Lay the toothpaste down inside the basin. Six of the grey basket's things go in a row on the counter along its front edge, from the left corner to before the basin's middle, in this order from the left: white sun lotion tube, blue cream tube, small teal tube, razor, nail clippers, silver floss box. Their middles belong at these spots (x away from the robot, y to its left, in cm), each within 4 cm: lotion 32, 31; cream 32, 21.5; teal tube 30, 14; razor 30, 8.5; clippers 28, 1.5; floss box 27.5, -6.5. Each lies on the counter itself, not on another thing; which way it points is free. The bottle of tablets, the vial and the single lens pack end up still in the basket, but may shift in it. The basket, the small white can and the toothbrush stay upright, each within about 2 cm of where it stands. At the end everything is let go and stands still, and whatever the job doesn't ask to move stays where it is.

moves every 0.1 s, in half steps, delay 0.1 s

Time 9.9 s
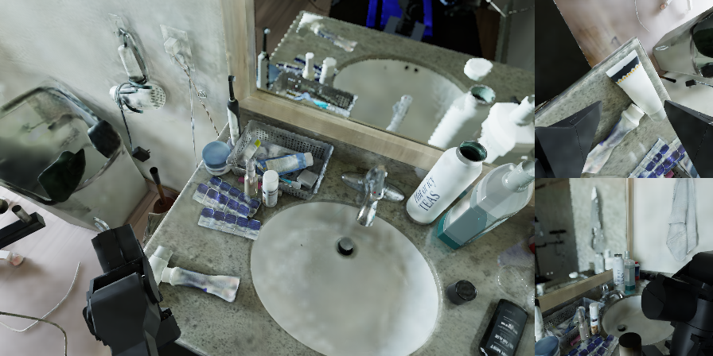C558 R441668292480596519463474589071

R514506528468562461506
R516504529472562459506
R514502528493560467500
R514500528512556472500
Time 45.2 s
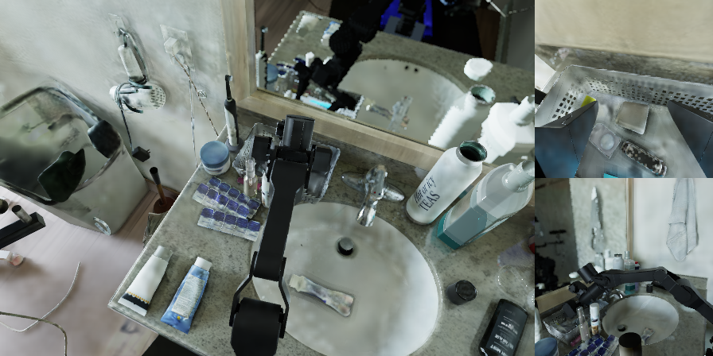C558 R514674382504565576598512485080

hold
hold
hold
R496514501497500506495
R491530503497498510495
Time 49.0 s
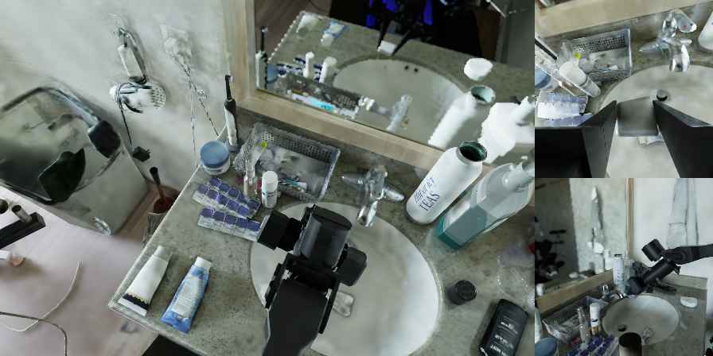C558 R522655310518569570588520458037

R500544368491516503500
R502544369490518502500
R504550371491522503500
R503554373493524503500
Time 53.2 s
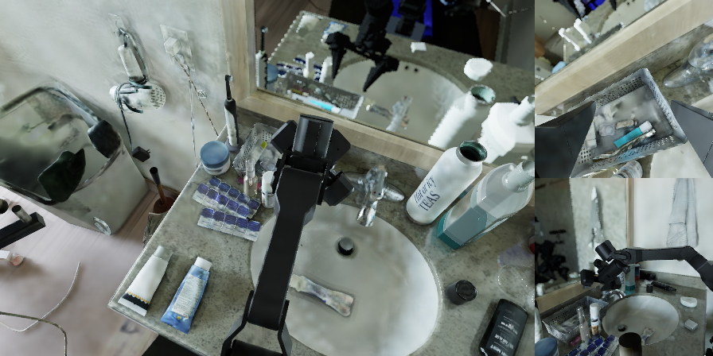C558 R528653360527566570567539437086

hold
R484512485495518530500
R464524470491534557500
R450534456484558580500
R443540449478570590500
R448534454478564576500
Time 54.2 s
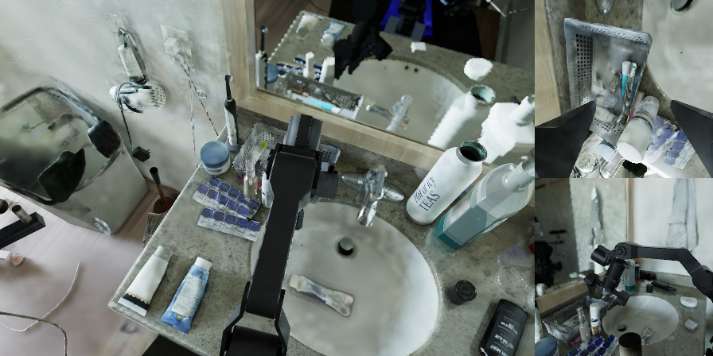C558 R513666348504591542484542411086

R501566504488500502500
R502566502488500502500
R502564502488500502500
R505552505490494498500
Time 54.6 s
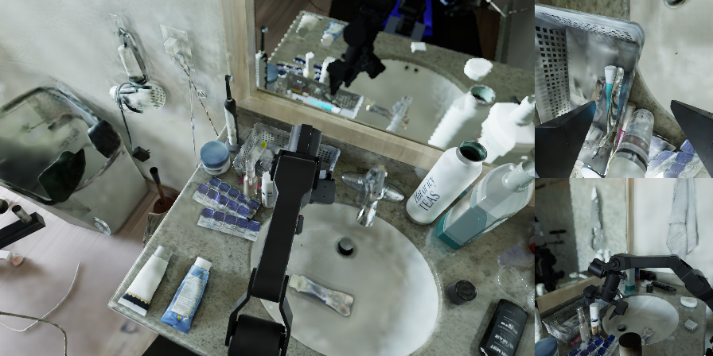C558 R514679348502594534483534407086

R509542505493490493500
R515526508495480483500
R519518509495472477500
R521512511496466471500
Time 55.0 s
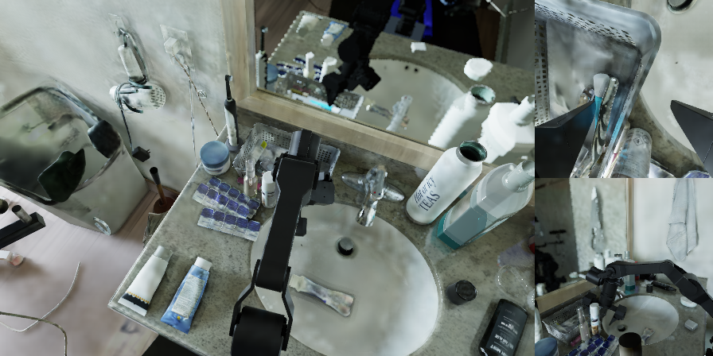C558 R516685349506595530499531405086

R521510509496464471500
R521506509496464471500
R519506509494466471500
R521502511493464465500
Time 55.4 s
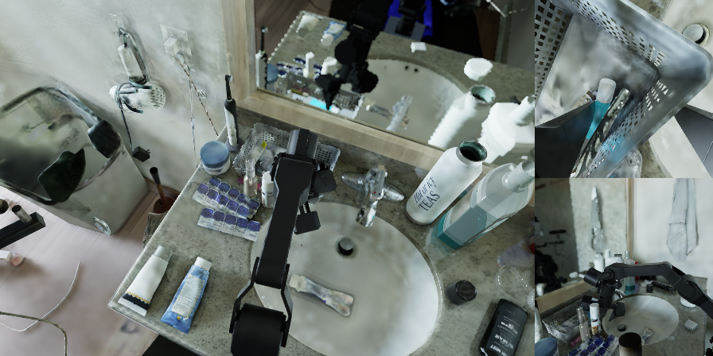C558 R520686351515594532525527407086

R520494513492462460500
R520490517494458461500
R521490519493456465500
R521492521496456473500
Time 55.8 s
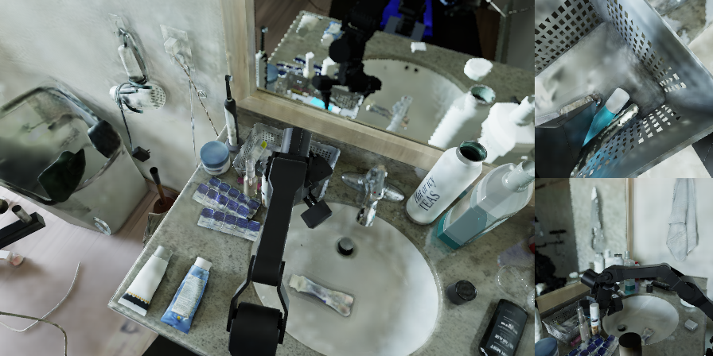C558 R524685355530589535559511420086

R523492524497456479500
R521496523497458479500
R518494525499460480500
R520496525499464478500
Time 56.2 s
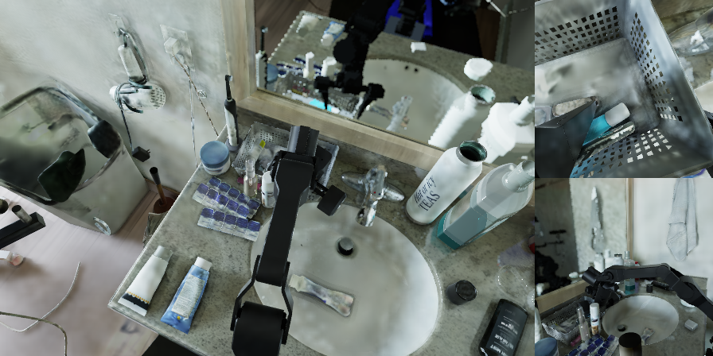C558 R529683360531585543581500441086

R522494526501468480500
R523498522503488480500
R521496519507504481500
R521498523507504479500
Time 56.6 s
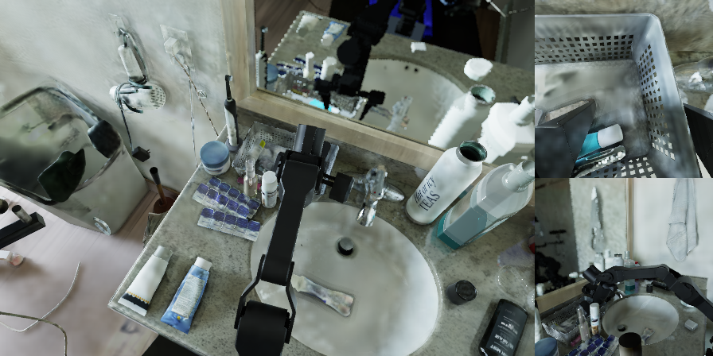C558 R533682364535580549587491452086

R518496527506494475500
R513492532504486474500
R511492532503484478500
R507496533504482484500
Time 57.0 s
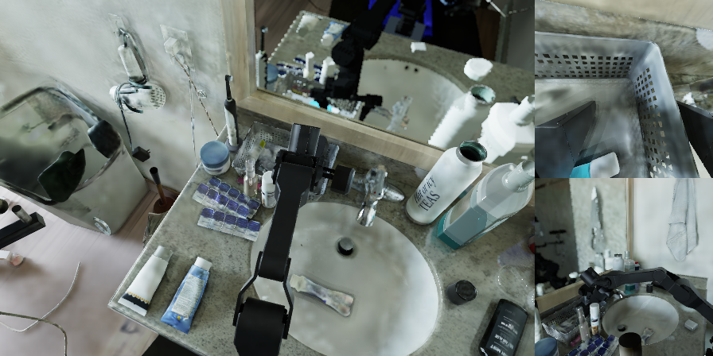C558 R536681371545571555588478457086

R505498533506480487500
R503468517509488491500
R500444498509496495500
R489414490514500504500
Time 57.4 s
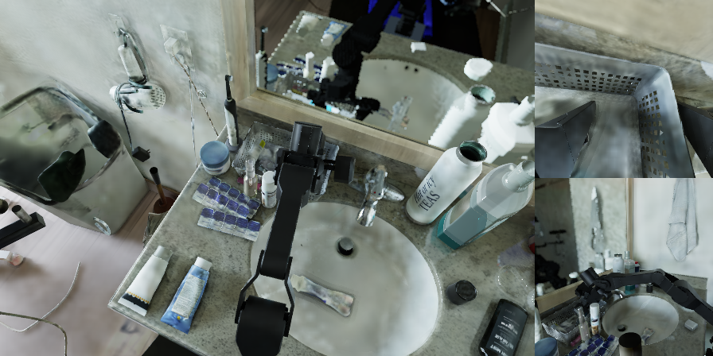C558 R536676375544565562590474464086

R479400489519500511500
R438426498522498538500
R401454509525494561500
R411506523519496562500
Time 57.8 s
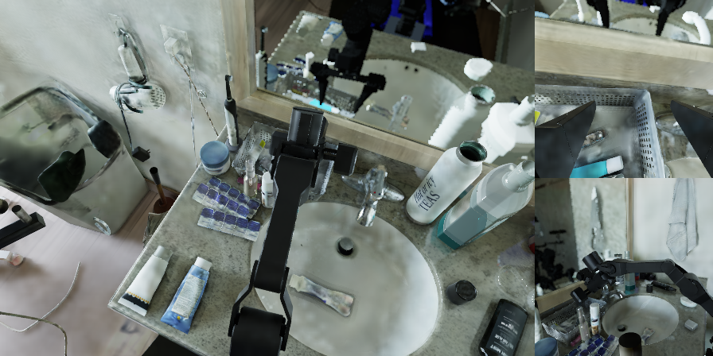C558 R526661375529563572593500462086

R443544532512498552500
R477556531506502537500
R490554527504502527500
R496526516502502512500
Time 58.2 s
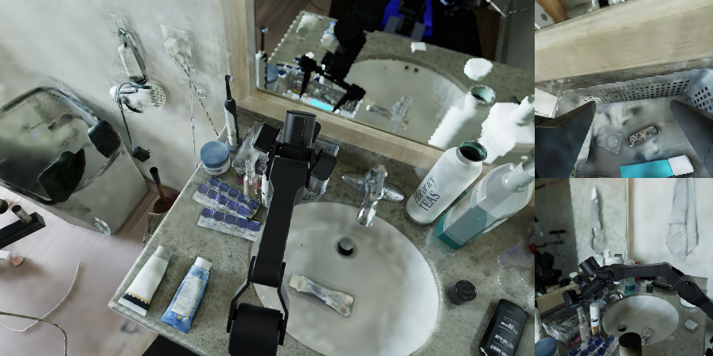C558 R518670380511565576588529462086

R499508506
hold
hold
hold
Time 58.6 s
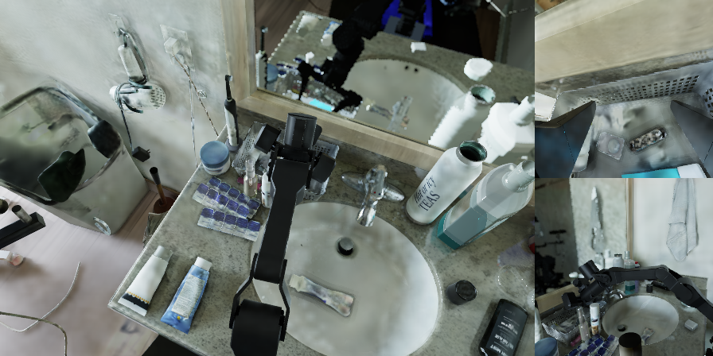C558 R518671381510564576587531462086

R510466485501506494500
R523436469500512488500
R542438427487524492500
R557462395472532500500
R551512405467528507500
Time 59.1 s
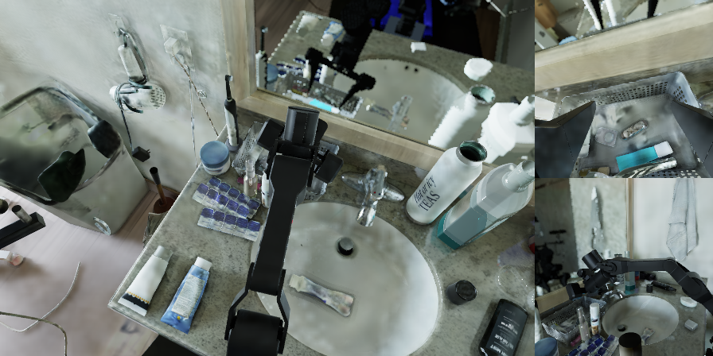C558 R525660368523570568583522448086

R535546431469520507500
R513580468473510506500
R500598490475502506500
R498584502481500503500
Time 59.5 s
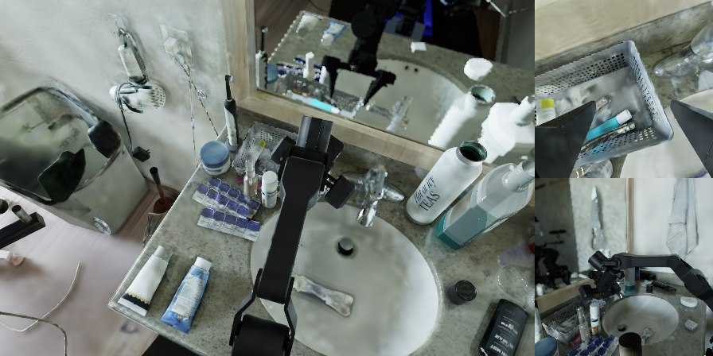C558 R529673359526582550577514437086

R493560503488500502500
R493538505491502495500
R491534507491500491500
R500516514495488483500
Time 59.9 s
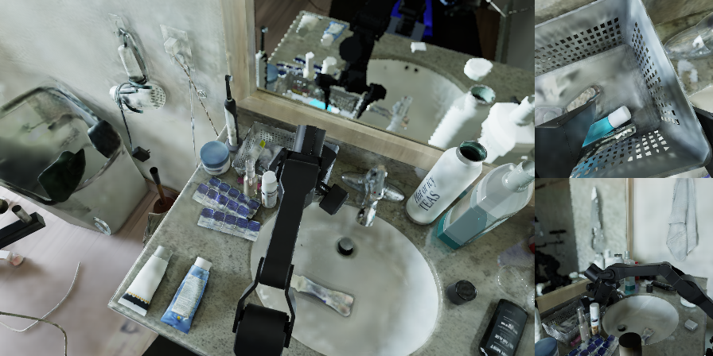C558 R528682360527586544577509436086

R509500520499476480500
R515492523501470480500
R515496523503472482500
R514498524504480486500
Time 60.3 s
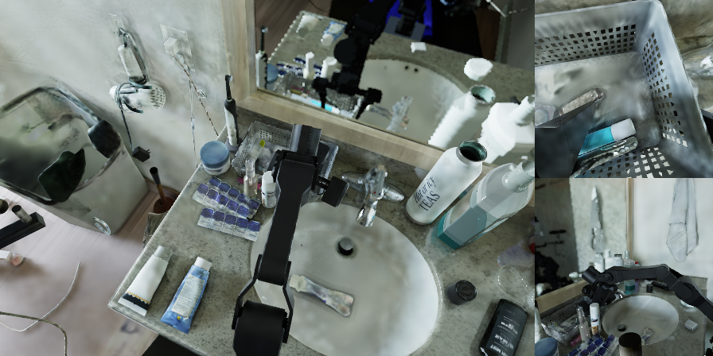C558 R529682364530582549588498452086

R514502524506490489500
R511498522508502487500
R507496519508508485500
R509498522505502481500
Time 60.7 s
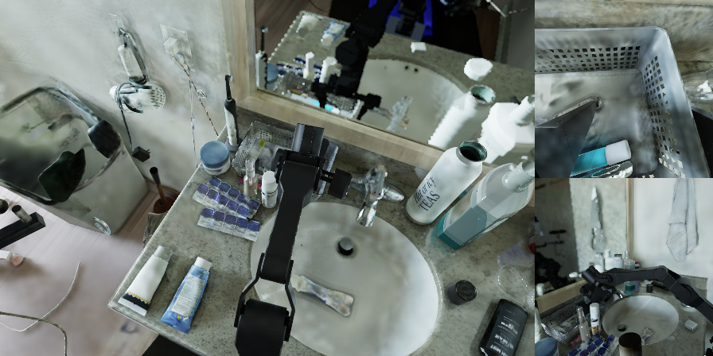C558 R532682368534577554588493454086

R512496526504492476500
R514498528504486476500
R512498528505484481500
R506474513506492489500
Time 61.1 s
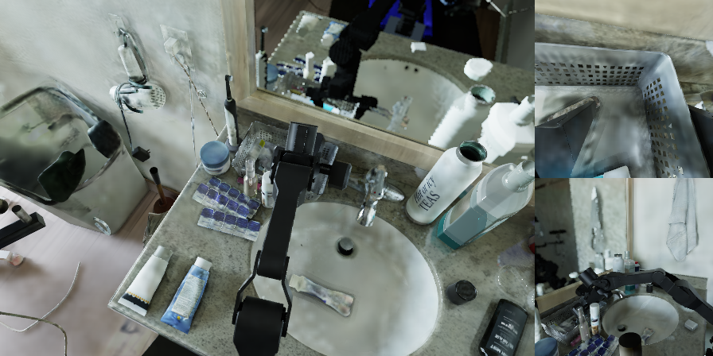C558 R534680375542568560589480460086

R502446498507498495500
R493418491512500502500
R487398490518498503500
R448420506524494528500
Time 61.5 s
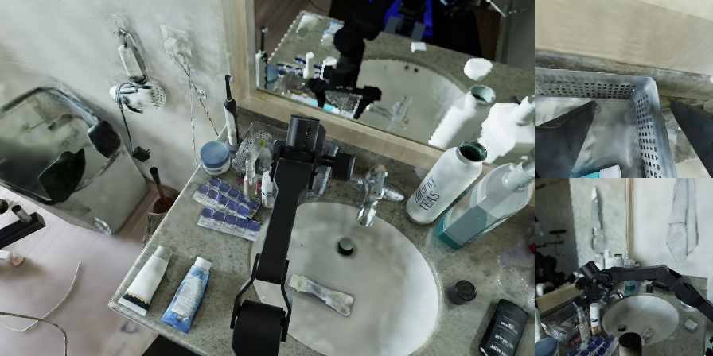C558 R533666374542563566590482460086

R411450523528488553500
R416506534523488558500
R446542536514494551500
R477558531507500535500
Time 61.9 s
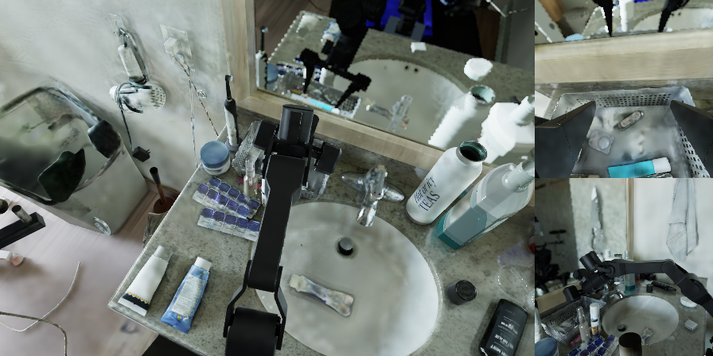C558 R519664380517561577591520464086

R486554526504500527500
R496530514502500512500
R499510506
hold
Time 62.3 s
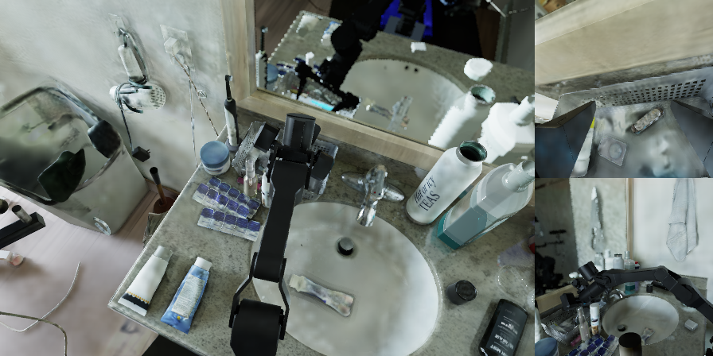C558 R517671383510562578588532464086

hold
hold
hold
R497520495493496495500
R493540491485492492500
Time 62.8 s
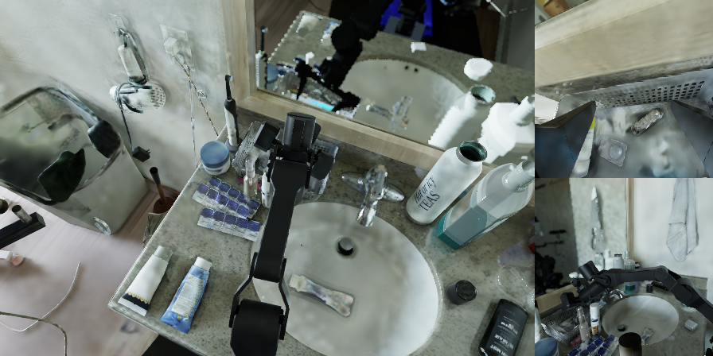C558 R517672383510562578588531464086

R491546491485490492500
R493540493489492494500
R496532497492496499500
R500530500494500501500
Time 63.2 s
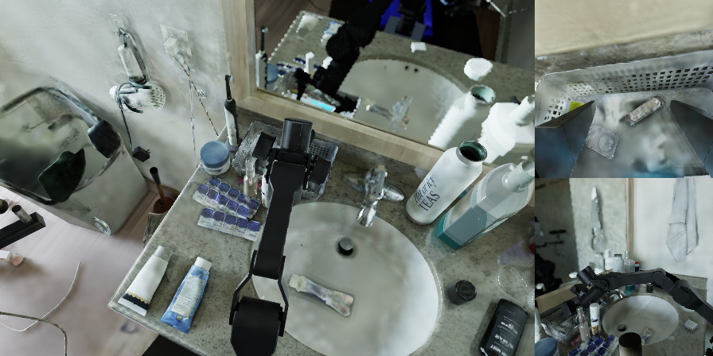C558 R516680381509569572591524467086

R498520502498494498495
R495510505501488494495
R491510509501482492492
R491508509502478490492
